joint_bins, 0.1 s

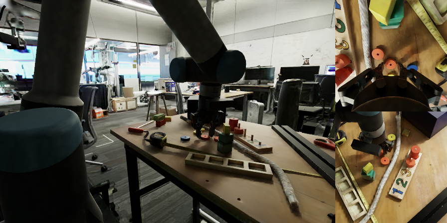R joints -190 -76 121 -136 -82 102, 507 87 22, 5 14 -99, -93 37 0, 45. Camera -1 -319 250, 61 76 -21, 78 -63 -2

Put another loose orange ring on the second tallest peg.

128 128 128 128 128 128 15
